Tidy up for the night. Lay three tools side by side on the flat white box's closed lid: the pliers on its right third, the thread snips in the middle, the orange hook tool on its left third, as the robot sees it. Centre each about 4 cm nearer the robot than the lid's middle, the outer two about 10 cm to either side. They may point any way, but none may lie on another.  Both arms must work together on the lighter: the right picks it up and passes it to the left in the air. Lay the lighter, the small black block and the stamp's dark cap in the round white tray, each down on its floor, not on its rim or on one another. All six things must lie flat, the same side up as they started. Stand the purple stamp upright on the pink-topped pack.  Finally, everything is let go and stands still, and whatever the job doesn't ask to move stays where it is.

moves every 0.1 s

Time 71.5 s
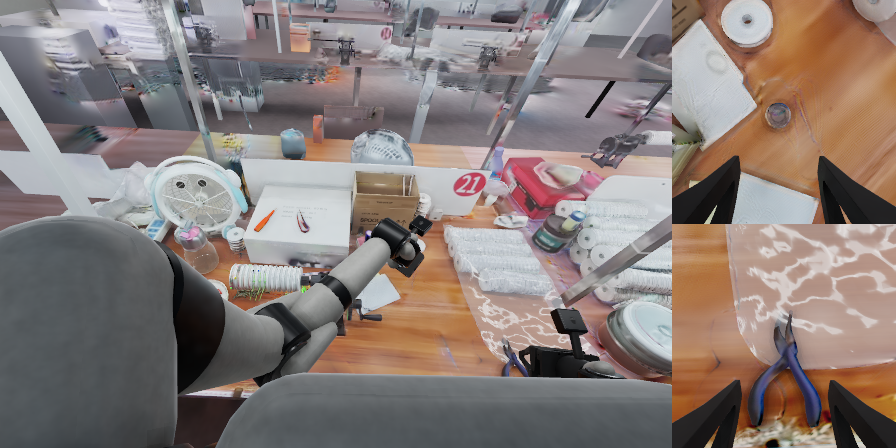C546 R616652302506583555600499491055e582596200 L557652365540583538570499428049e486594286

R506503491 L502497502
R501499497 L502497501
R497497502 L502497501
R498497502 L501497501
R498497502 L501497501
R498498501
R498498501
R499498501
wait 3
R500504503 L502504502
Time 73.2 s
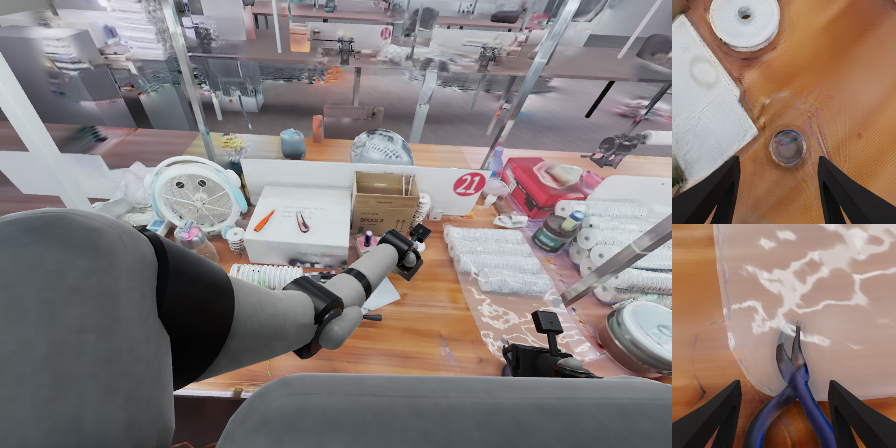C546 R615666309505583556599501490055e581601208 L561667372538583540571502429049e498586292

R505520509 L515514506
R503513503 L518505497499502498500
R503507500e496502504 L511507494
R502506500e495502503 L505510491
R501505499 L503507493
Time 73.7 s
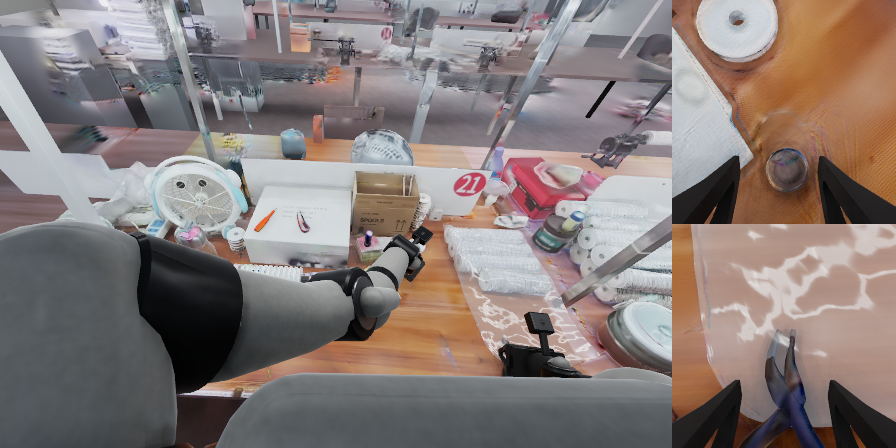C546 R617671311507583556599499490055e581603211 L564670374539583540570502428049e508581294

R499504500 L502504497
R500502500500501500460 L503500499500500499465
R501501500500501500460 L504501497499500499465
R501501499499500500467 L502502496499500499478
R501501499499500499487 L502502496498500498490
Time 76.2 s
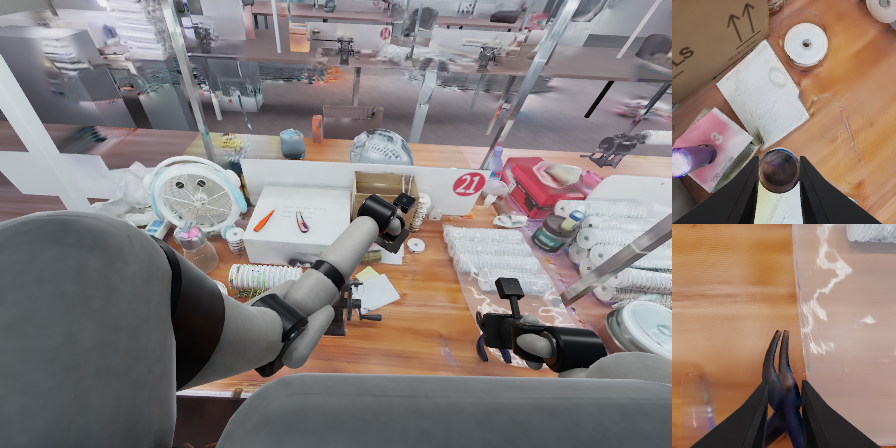C546 R596655323502585553600501496021e580606220 L545642377536582544577500436025e483593288

R456468542504495499490 L437477503500491501490
R455468543504495499490 L433486499499490501490
R457469543504496499490 L435488497499491500490
R455471543504496499490 L435491494500491500490
R456473542503496499490 L435494492499491501490
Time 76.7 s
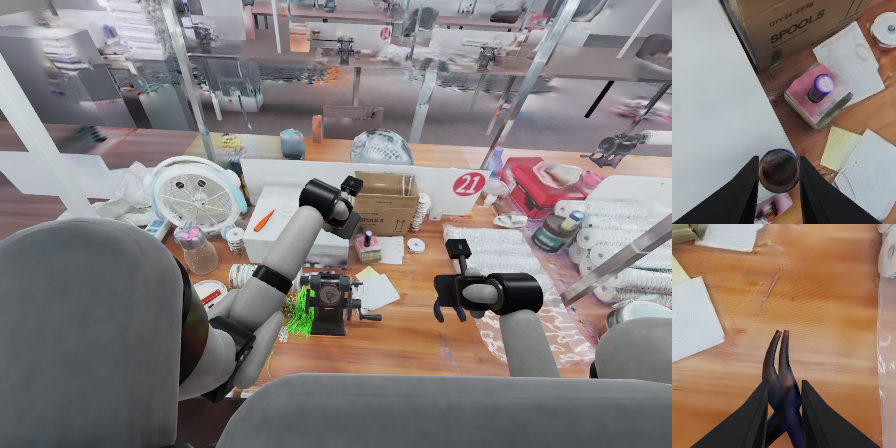C546 R571645341497584554600500506021e576610239 L511633378528582550587501450025e467597281

R454474542503496500490 L436497488499491500490
R455474544504496500490 L437496487499491500490
R454476543503496500490 L437496485499491500490
R454477542503496500490 L439496483499491500490
R453477543503496501490 L439495480499491500490e471499476
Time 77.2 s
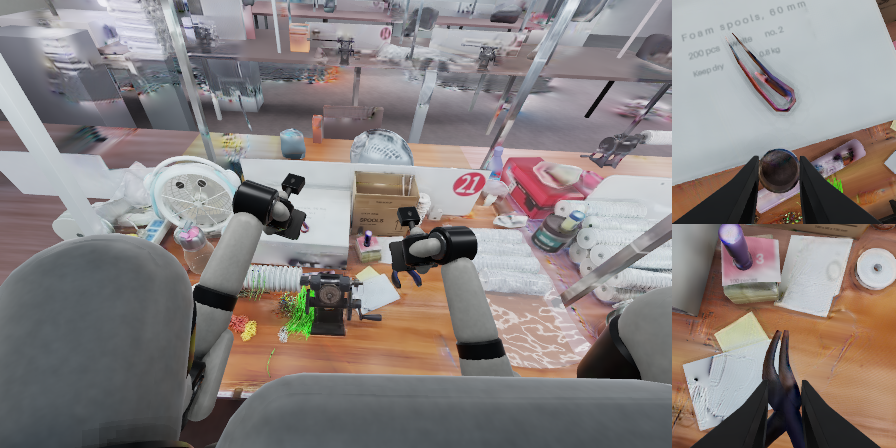C546 R547639359493585553599499515021e565608261 L478629372519582554594500466025e453600271

R452478543503496501490e464487540 L441496478498491499490e472498475
R451480544504496501490e461484538 L438496476499491501490
R445481543503495503490 L438495475499491501490
R446482543503495503490 L444498471498492500490
R449481544504496502490 L444499470499491500490
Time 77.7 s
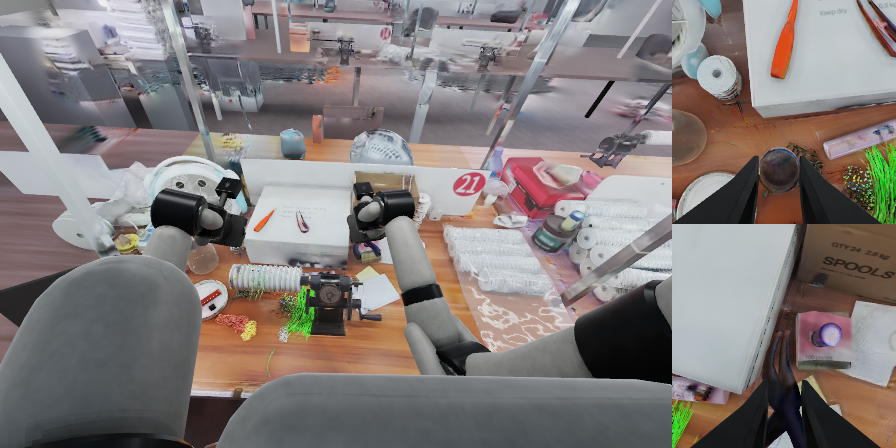C546 R522637378488585552597499523020e550600279 L446626362509582556599501483025e442599258

R451482541504496502490 L450515470499492499490
R455484538503496501490 L455532471499493499490
R469485530503498501490e475473522 L464548474498495499490e494500466
R481484522503499502490e480481513 L467554476498495499490e497500471
R488487512503500503490 L469552478499495500490
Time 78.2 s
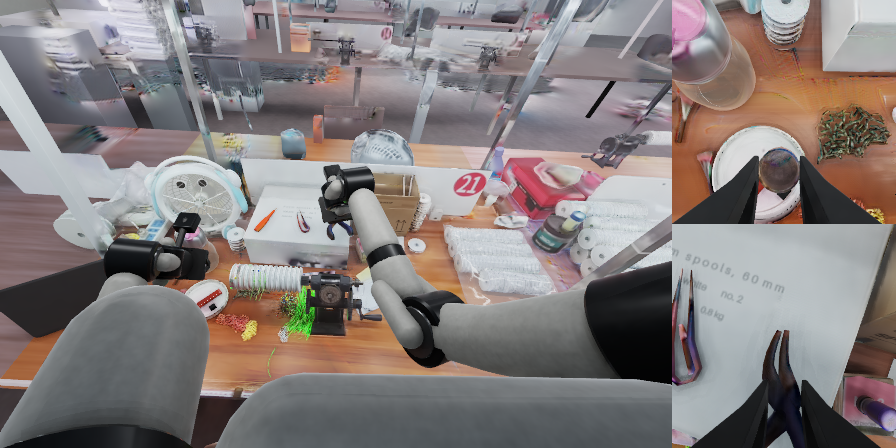C546 R506634390486584552596498529020e539588290 L425644350504583556600499494025e439600244

R495493507 L469548479500495501490
R501494505 L478534484500496501490
R501494505 L487521489
R501493505 L495507498
R501493505 L498501500
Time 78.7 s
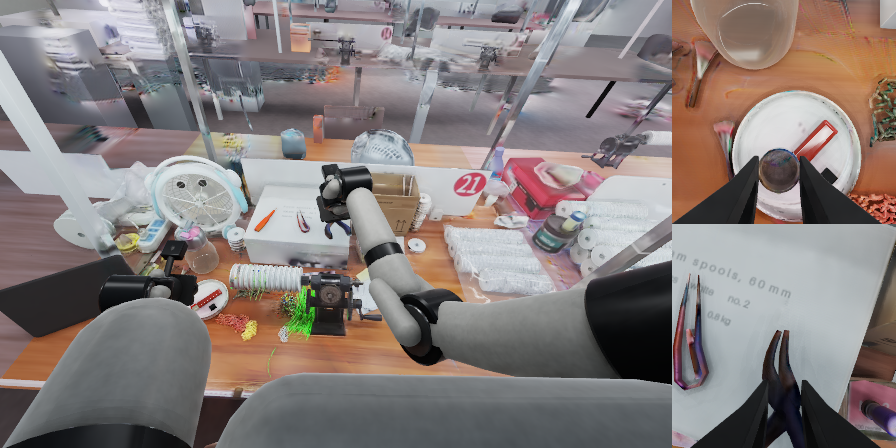C546 R505634390485584553596499529020e538588291 L417657344501583556600500498025e440601239

R501495503 L500499501
R501496502 L500498502
R500496502 L500498502
R500498501 L500498502
hold
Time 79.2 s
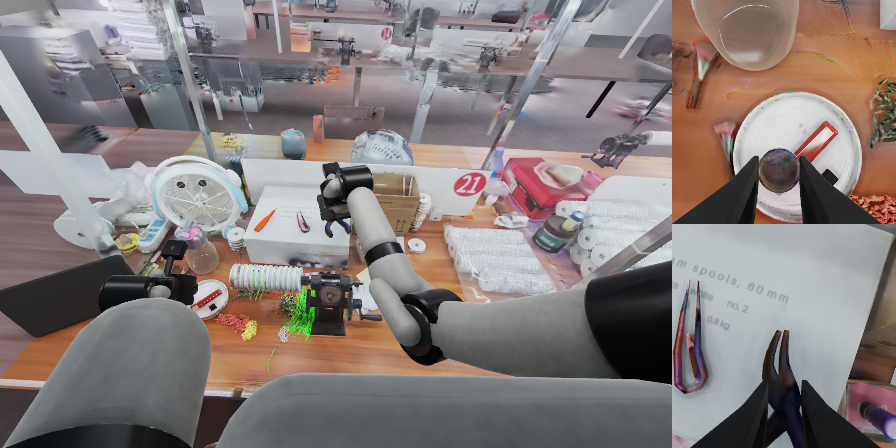C546 R506633391485583553596499528020e538588291 L417657344501583556600500498025e440601239

hold
hold
L499502501500497500490
L498504502500494500490
R499503504 L497510505500487499490
R497508509 L496513508500483500490
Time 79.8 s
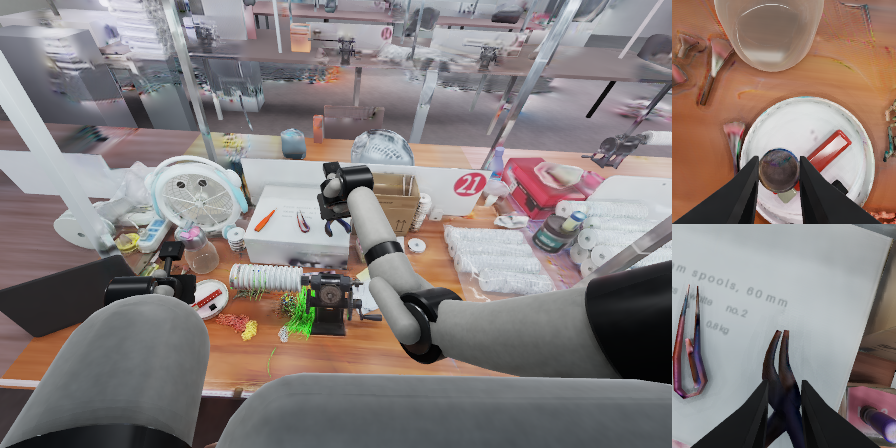C546 R506633392485583554596499528020e538588291 L415658345496582557600500507025e443603240

R496516513 L500521507499484499490
R494520516 L502525506499487499490
R495515511 L502520504500493500490
R496507506 L503512504
R498502504 L501505503
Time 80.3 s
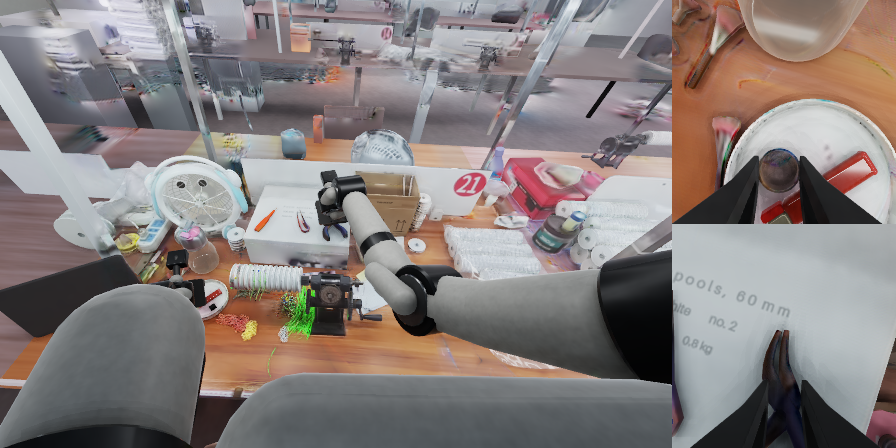C546 R504643396485583553596500528020e537581296 L414669347487583554597500524025e452607247

R500501503 L501504502
R500502500 L502502502
R500502500 L503502502
R500501500500499500518 L503502501499500500514
R500500499499499500518 L503502500499500500508
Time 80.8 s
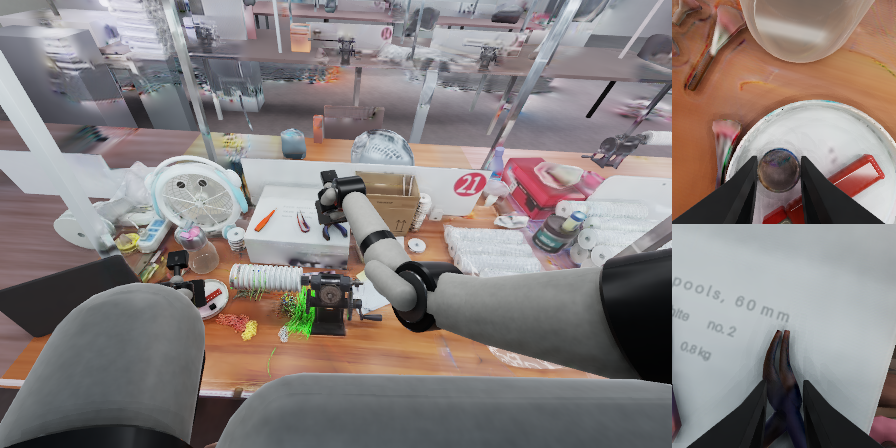C546 R504643398485583554596500528029e536580297 L414670347486583555597500524031e452607247

R501501499499500500515 L503501500499500500505
L503500500
R501502499 L503500500
L503500500
hold
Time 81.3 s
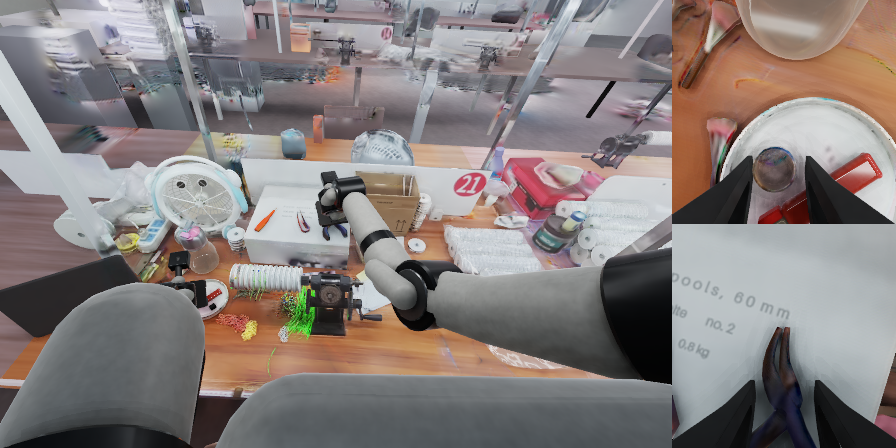C546 R504644397485583553596500528037e536579297 L414671347487583554597500524033e452607247

R500498500
hold
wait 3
R500493500 L500492500
R500488500 L500486500
R501475499 L499468500502500500500
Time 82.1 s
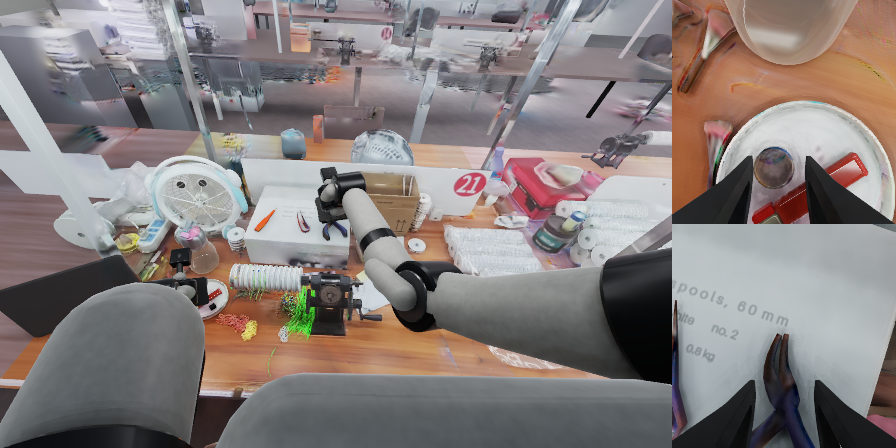C546 R504639398485583554596499528037e537581296 L416667348487583554597500523033e452607246

R502467497500500500500 L496456496
R516463488506500502500 L496457480509499502500
R531466478509500503500 L498468463516499504500
R542488469509501503540 L500490458512500503540
R543504467508500503540 L505503468507501500540
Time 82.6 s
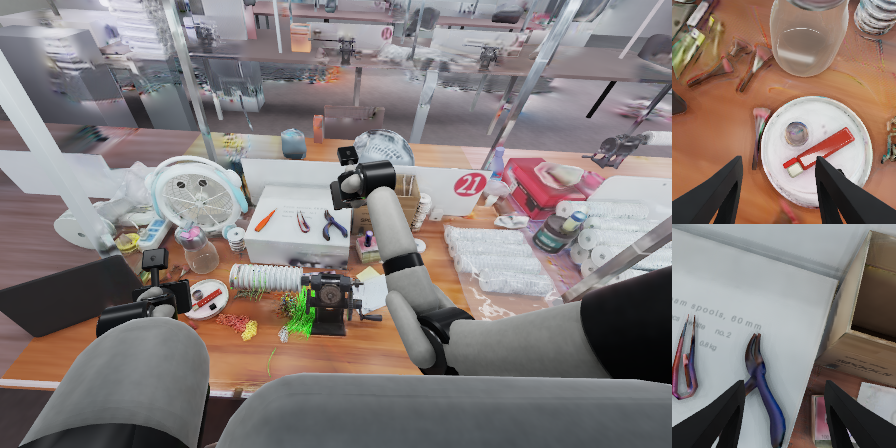C546 R513620393483573566596499527050e544593286 L413650338481572566597503525046e456608230

R527508474505499502540 L503499488505501499540
R518506483503499501521 L501495497503500499524
R504502493501499501509 L502498501501501499513
R499497498 L502497501
R497499499 L501497501
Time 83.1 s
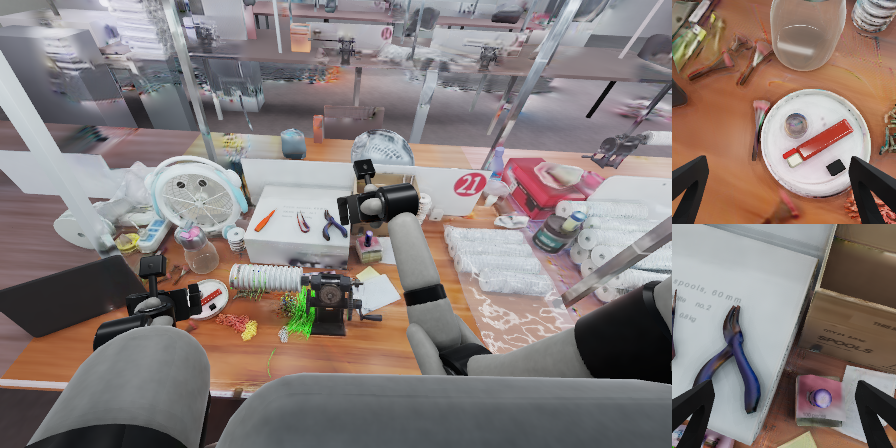C546 R522623386481570569596499527089e552602277 L414651335481570569597502525089e458608226

R497500499 L501497501
R497500499 L501498501
R498500499 L500498501
R498499499 L500498500
hold
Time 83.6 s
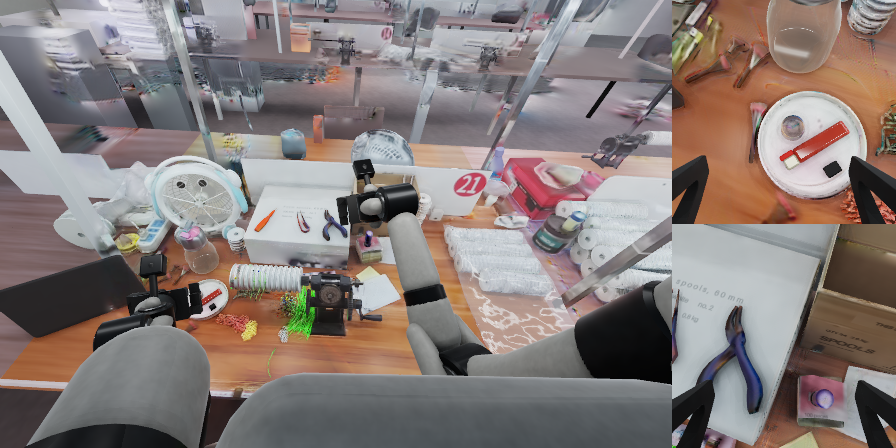C546 R521623386481570569596499528089e552602277 L414650335482570569597501525089e458608226

L499498500
hold
hold
hold
hold
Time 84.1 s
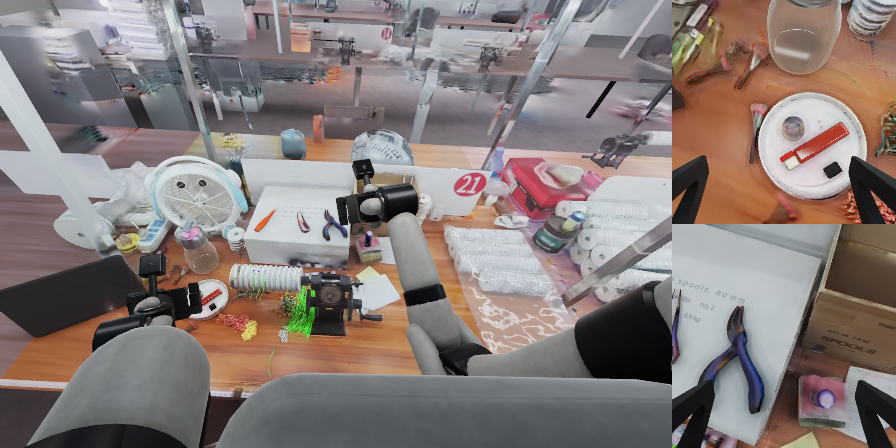C546 R521623386480570569596499528089e552602277 L414650335482569570597501525089e458608226

hold
hold
hold
hold
hold
